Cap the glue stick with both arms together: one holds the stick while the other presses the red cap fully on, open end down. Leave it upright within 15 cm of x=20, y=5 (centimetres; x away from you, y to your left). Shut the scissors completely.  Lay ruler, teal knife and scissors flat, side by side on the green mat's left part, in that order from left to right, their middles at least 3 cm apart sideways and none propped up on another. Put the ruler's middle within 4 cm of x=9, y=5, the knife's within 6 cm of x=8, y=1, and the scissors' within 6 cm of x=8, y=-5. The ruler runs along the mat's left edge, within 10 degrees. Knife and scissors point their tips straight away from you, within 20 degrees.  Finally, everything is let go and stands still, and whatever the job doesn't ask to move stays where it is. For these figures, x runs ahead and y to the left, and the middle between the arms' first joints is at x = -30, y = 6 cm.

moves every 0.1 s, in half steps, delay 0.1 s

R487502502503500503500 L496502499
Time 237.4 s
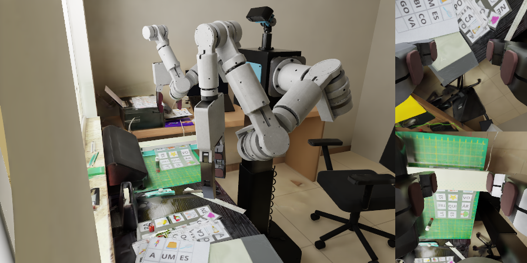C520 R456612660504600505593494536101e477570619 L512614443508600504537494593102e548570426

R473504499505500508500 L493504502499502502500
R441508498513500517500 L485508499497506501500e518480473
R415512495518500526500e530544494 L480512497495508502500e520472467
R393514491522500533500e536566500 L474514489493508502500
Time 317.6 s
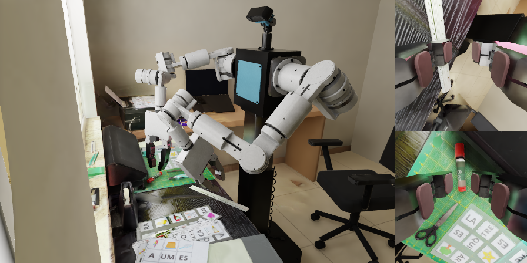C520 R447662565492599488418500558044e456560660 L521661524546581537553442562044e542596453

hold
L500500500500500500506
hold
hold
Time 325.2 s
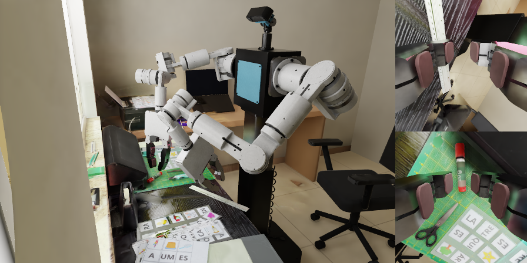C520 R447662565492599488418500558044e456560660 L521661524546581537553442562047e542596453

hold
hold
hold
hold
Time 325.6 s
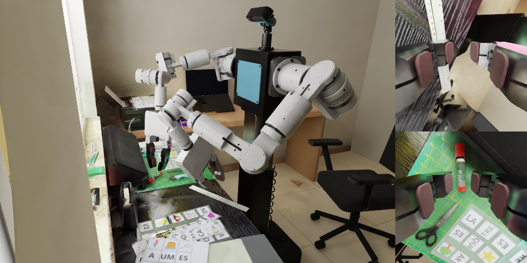C520 R447662565492599488418500558044e456560660 L521661524546581537553442562042e542596453

L500500500500500500506
hold
hold
hold
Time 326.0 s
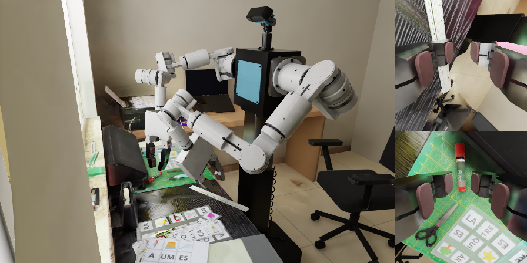C520 R447662565492599488418500558044e456560660 L521661524546581537553442562042e542596453

L500500500500500500506
hold
hold
hold
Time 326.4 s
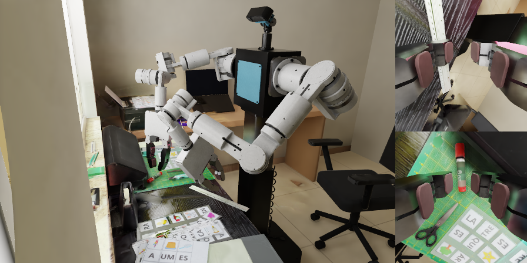C520 R447662565492599488418500558044e456560660 L521661524546581537553442562041e542596453

L502500501500500500505
hold
hold
hold
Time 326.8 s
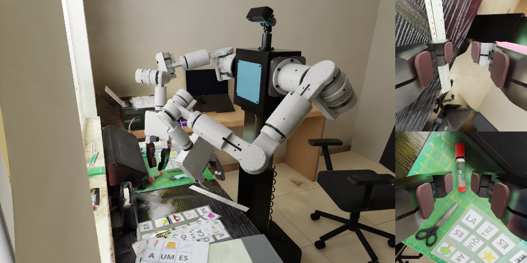C520 R447662565492599488418500558044e456560660 L521661524546581537553442562041e542596453

L500500500500500500505
L500500500500500500505
hold
hold
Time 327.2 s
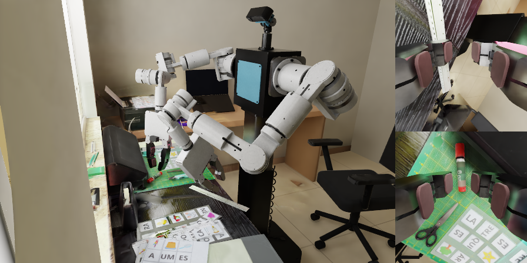C520 R447662565492599488418500558044e456560660 L521661524546581537553442562043e542596453

hold
L500500500500500500506
hold
hold
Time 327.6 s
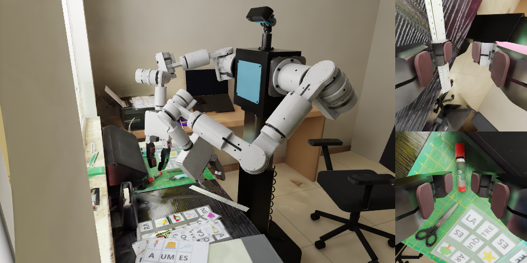C520 R447662565492599488418500558044e456560660 L521661524546581537553442562046e542596453

hold
R500518500500494500500 L505512498
R498534499500488500500 L510524495
R499538502501492498500 L508530496
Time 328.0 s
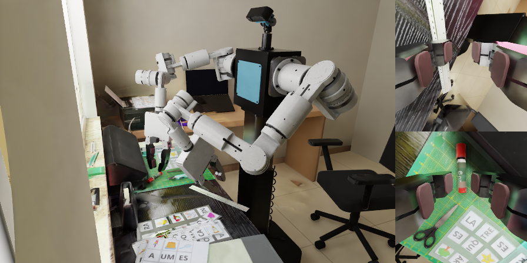C520 R447665565493599487415500553044e456562660 L522663524546581537552442562047e543597453

R499534502 L502530501
R501528503 L500524500
R502520501 L502516501
R500512500500500500488 L502510501
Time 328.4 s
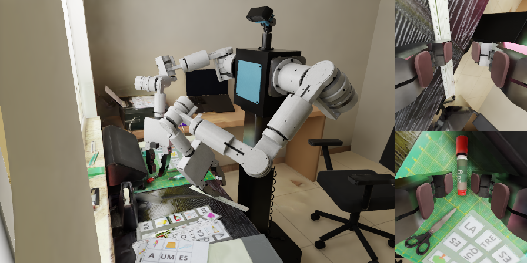C520 R447671565493599488415501553044e456565661 L522668524545581537553442562048e545599453

R500508500500500500488 L500508500
R506506502502490501500 L502506505500496500500
R511504506504480499500 L506504513500490500505
R514502507508462496500 L512502519500484500500
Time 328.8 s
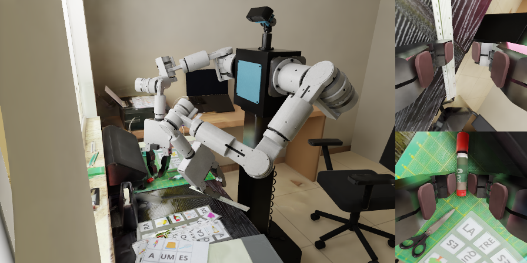C520 R448672566494599489411500546031e457565659 L523670525544581539551442564044e547601452

R516502508512446496500 L515502524500480500500
R515500501515440499500 L514502526501478498500
R510500497519440500500 L512500526501480498500
R506498494523442502500 L510502520500484500500
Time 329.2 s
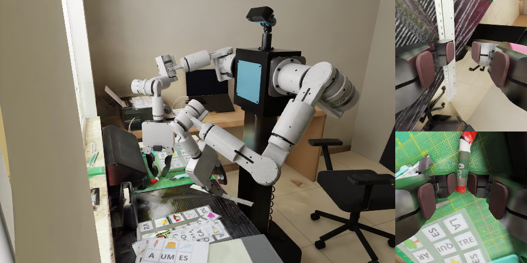C520 R451673567499600499400499503032e460562649 L525670530538581545539442571044e553606450

R506496489525444503500 L507502515500486500500
R505494487525448507500 L505500508500492500500
R505494485524452509500
R507496488519466507500
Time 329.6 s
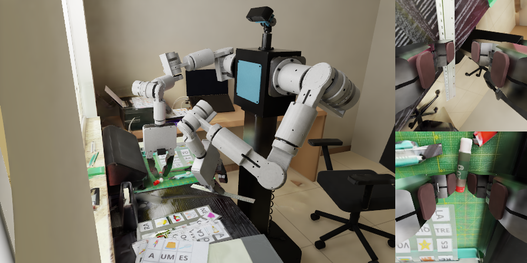C520 R451672565492598516407499463032e469557630 L526670533535581547536442573044e557609449

R505498491511480504500
R504498495506488502500
hold
hold
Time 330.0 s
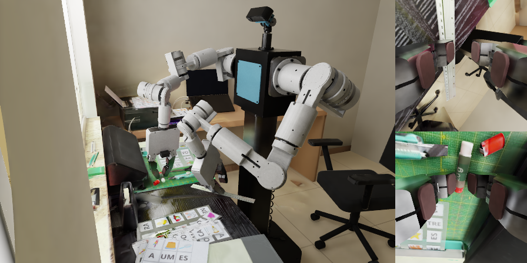C520 R451672564488597521411499455032e474554622 L526670533535581547535442573044e557609449

hold
R500486500496500499506
R500472500494500498506
R499468497491522501507
R501468496488544504506
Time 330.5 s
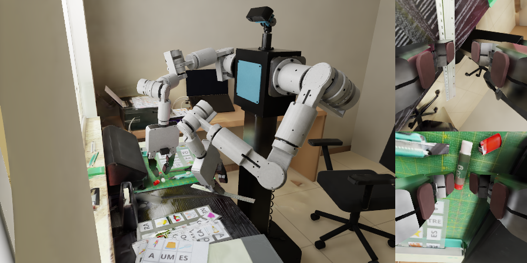C520 R451667564489598518408497461042e471553625 L526670533535581547535442573044e557609449

R501478498487572508500
R501486498488594510500
R501490496490600509500
R503490492490602509500
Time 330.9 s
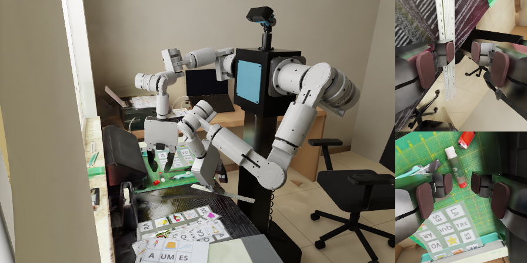C520 R452663563492599514404489525044e469553629 L526670533535581547535442573044e557609449

R502492494490602509500
R504492495490602509500e494518511
R503494497492602510500e497518508
R506496494493602508500
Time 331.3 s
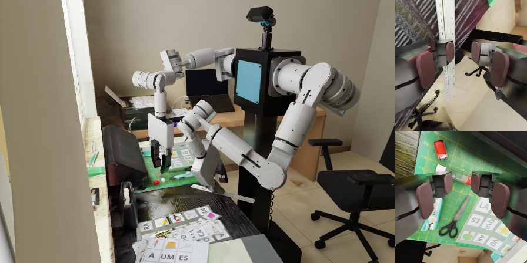C520 R452662562495599512453487587044e468555629 L526670533535581547535442573044e557609449

R504496495496602511500
R502498494498600516500
R505500493498600518500
R504500495498598518500
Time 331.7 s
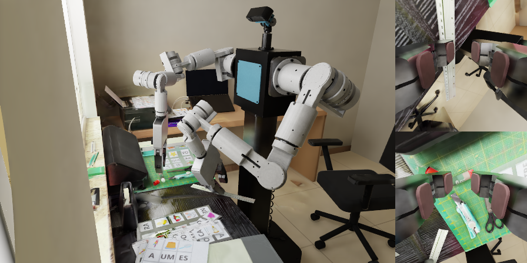C520 R452661561493599514532489594044e470556627 L526670533535581547535442573044e557609449

R503502497498598518500
R504504495497598520500
R503508497497582514500
R506510496497568508500
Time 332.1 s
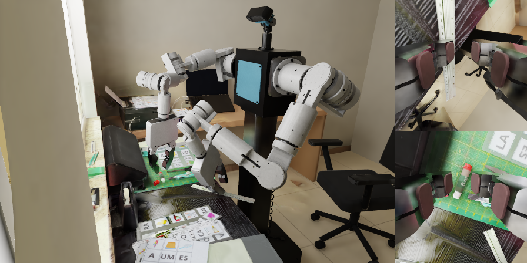C520 R453662561490598518586499550044e474557623 L526670533535581547535442573044e557609449

R503510497499548504500
R503510499500528500500
R503506499500512500500
hold
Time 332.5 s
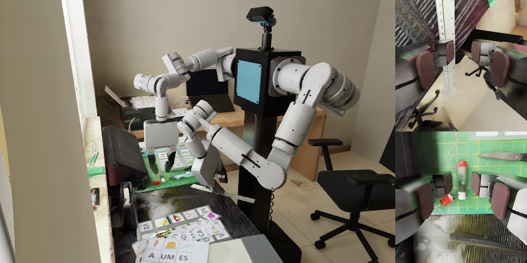C520 R453664561494598520596501527044e476556620 L526670533535581547535442573044e557609449

hold
hold
hold
R498512506500500500492
R498526510500500500492
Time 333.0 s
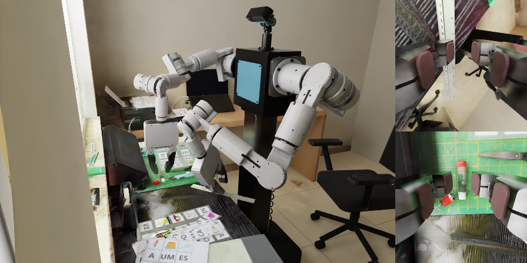C520 R453664561494598519596501527035e476557620 L526670533535581547535442573044e557609449

R500532506
R499532502
R500524500
R501516503
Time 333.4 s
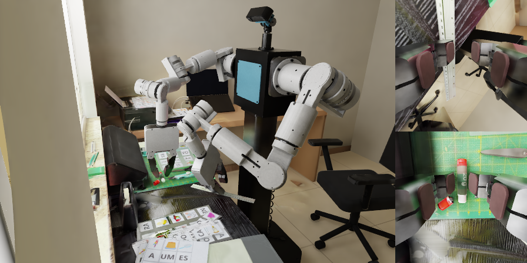C520 R453670562493598519596501527037e476560621 L526670533535581547535442573044e557609449

R502510501
R500508500
R500506500
R500504500
